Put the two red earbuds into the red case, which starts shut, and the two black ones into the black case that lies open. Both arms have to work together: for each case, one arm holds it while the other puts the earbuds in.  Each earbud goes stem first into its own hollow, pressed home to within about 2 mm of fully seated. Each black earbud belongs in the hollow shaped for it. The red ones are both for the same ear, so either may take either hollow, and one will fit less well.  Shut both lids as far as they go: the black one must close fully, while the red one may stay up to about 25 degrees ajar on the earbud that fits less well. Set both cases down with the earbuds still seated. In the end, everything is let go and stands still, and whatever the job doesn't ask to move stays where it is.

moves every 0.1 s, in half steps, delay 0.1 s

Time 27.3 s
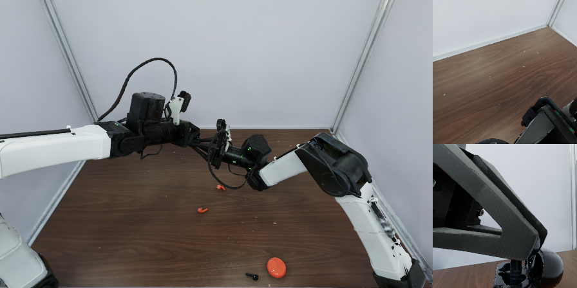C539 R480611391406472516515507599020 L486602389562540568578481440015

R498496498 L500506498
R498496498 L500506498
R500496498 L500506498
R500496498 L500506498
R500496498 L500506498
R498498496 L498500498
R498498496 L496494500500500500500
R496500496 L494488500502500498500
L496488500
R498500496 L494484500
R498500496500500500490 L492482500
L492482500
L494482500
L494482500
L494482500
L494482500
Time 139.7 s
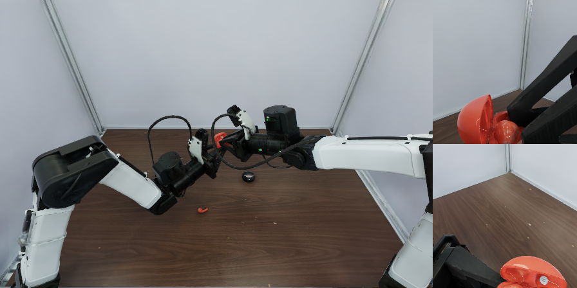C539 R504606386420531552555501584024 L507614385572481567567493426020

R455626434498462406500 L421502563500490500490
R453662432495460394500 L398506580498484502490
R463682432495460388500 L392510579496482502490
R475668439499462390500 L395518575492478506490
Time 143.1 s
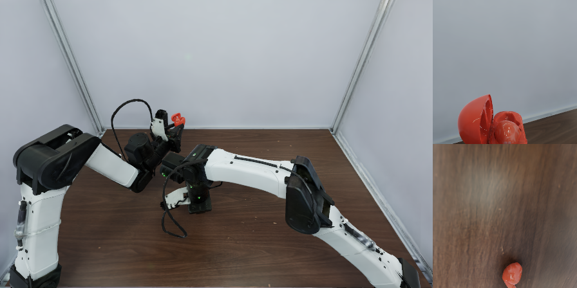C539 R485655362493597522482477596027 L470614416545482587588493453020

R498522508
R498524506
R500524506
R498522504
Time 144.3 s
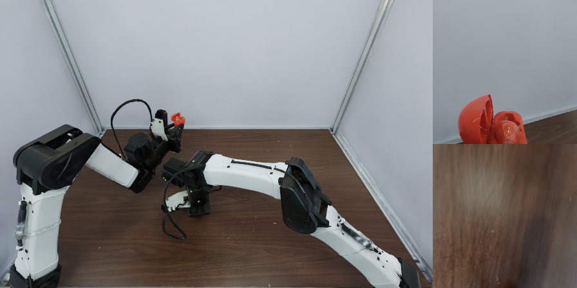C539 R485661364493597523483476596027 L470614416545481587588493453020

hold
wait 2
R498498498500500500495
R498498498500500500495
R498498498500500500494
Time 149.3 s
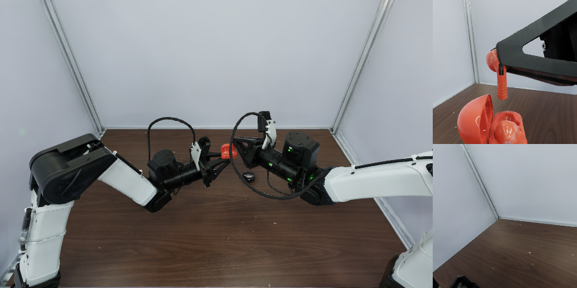C539 R514601381431499573568535565014 L510617375592485537538504408020

R498510496496496496500 L494500508
R498510496496496496500 L496500506
R498510496 L496500504
R498506496
R498502496
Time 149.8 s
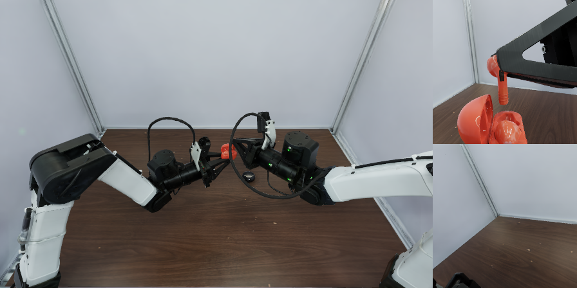C539 R514603381431501572568535564014 L510617375592485537538504408020

hold
hold
R500496498
R500496500
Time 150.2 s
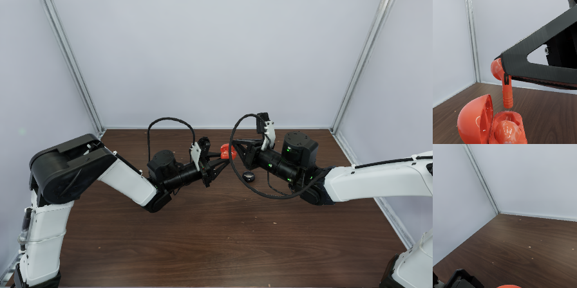C539 R513603381430502572568535565014 L510618375591485538539504408020

R502496500
R502496500
R502496500
hold
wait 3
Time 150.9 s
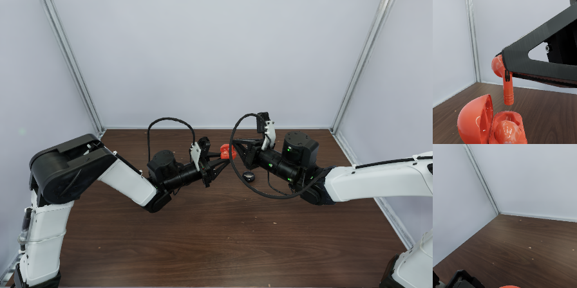C539 R514603381430502572567535565014 L510618375591485538539504408020

hold
R500504500502502502500
R500510500504502504500
R500516500506502504500
R500526498
R500538498
R498548500498500498500
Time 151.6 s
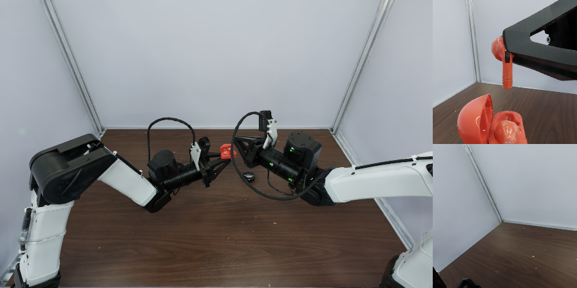C539 R514600381430496571566535567014 L510618375591485538539504408020

R498550500
R498550500
R500550500496500496500
R500544500
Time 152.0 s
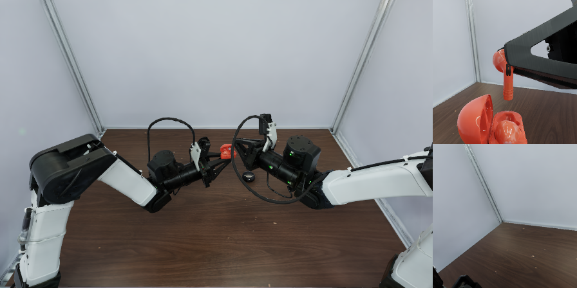C539 R514602381430495571566535567014 L510618375591485538539504408020

R500540502496502496500
R500540502494502496500
R500540502494502494500
R498542502494502494500
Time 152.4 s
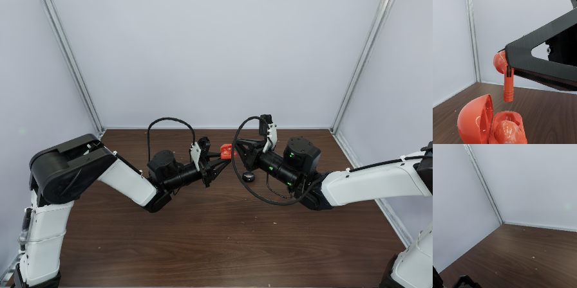C539 R514602381430493571565535567014 L510618375591485538539504408020

R498542502494500494500
R498538500494500494500
R500524498
R500504498
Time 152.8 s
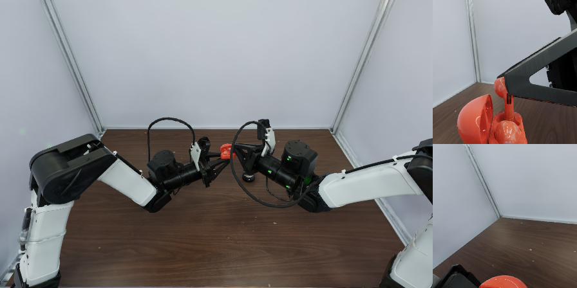C539 R514607381430497571566535566014 L510618375591485538539504408020

hold
R500496500
R500496500
R500496500
R500496500
hold
R500496500
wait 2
R496496496 L502500500
R494496492502498500500
R492496490 L500500502
R490496490502496500500 L498500504
R491496488 L498500504
R491496488 L496500506
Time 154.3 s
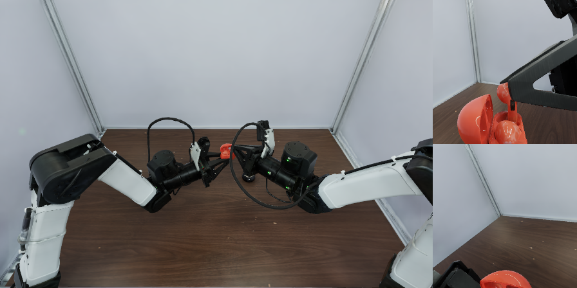C539 R513608380430497571566535567014 L509618375591485538539504408020

R492496490 L498500504
R492496492 L498500504
R494498494 L498500506
R496498494 L498500506
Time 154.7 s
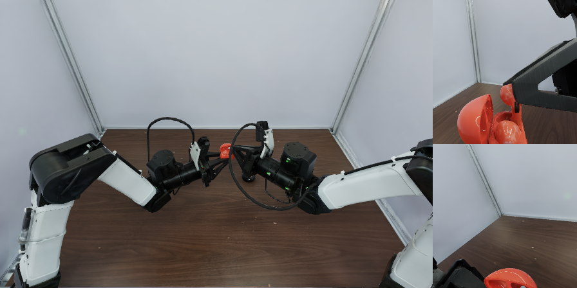C539 R513607380429497571566535567014 L509618375591485538539504408020

R496500494 L498500506
R494502494500498500500 L498500504
R494504496 L498500504
R494508496498498498500 L500502504
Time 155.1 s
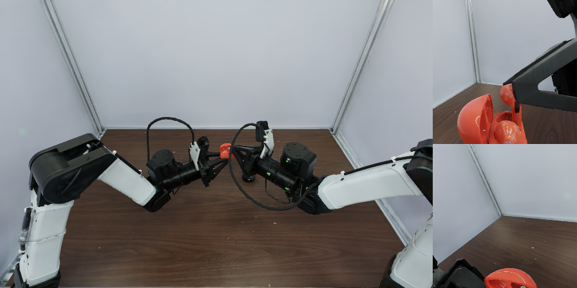C539 R512607379429497571566535567014 L509618375592485537538504408020

R496512496 L500502504
R496514498 L500502504
R496516500498484496500 L500502504
R496518502498470496500
R494518502498454496500 L502502502
R494518504500442496500 L504502498
R488516499498454496500 L504500498
R488514493498468496500 L504500498
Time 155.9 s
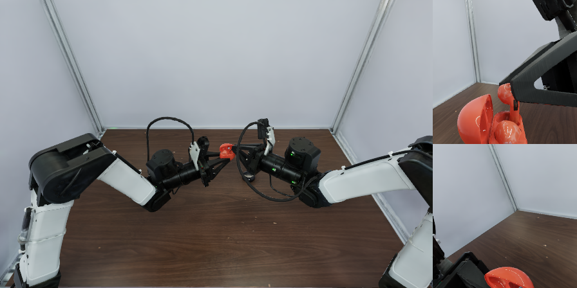C539 R513608381418496558553534577014 L509618376591485538539504408020

R486516489496480494500 L504498496
R490514492496488496500 L504498494
R492514496496490496500 L504498494
R492514498496492496500 L504498496
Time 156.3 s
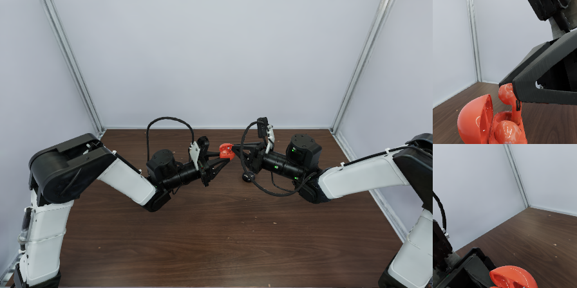C539 R512608381414496552548534581014 L509618376591485538539504408020

R494514498496492496500 L504498496
R496510500496496496500 L504498496
R498510500 L504498496
R500506500
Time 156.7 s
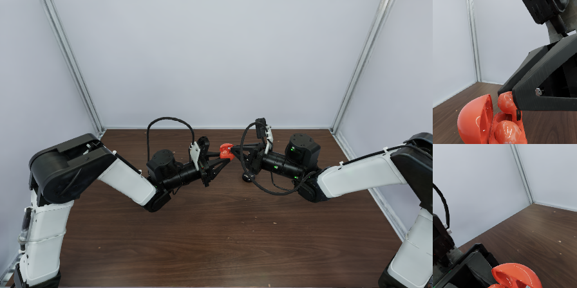C539 R511609380413498549545534583014 L509618376591485538539504408020

hold
hold
R500504500498500500514
R500504500498500500505
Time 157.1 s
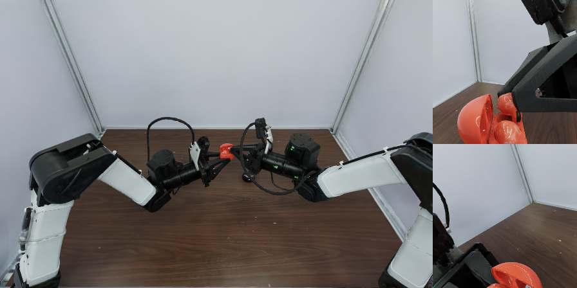C539 R511609380412498548545534583015 L509618376591485538539504408020

hold
R502500502500502500495
hold
hold
